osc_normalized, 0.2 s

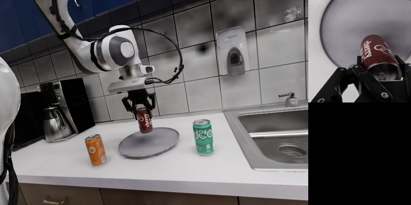R 513 -11 118, 17 2 -99, -6 100 1, 58. Camera -41 -276 275, 92 35 -17, 31 -93 -19

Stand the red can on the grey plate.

[-0.003, 0.009, -0.112, 0.002, -0.005, 0.002, 0.58]
